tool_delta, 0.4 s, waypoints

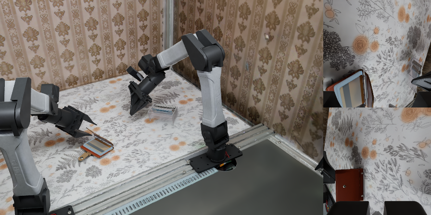R -114 682 999, -71 65 -27, 44 71 55, 0. L -256 679 888, 45 69 57, 42 -73 54, 40. Camera 762, 0 55 84, 100 0 0

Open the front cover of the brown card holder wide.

R500500500500501500500 L503522523516501499513
